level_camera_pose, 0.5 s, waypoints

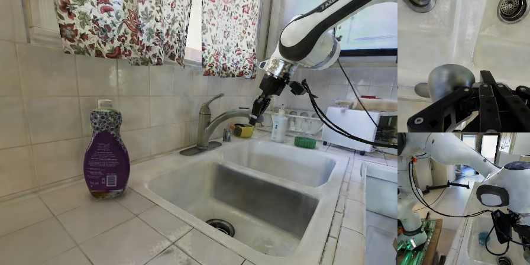R 201 110 722, -30 94 18, -51 0 -86, 0. Camera 272, 1 22 98, 100 -6 0
R550527431470594518449500414000

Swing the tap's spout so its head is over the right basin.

R559528445467594509473499404000
